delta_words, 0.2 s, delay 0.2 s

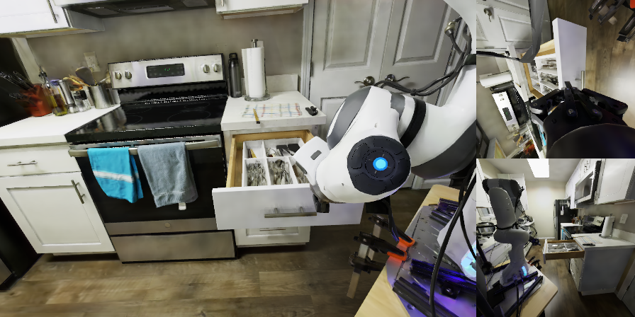R 178 352 508, 7 63 78, -13 78 -61, 0. Camera 321, -3 44 90, 100 7 0

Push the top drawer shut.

R left 20 down 49 tipaway 3 ccw 6 tipright 3
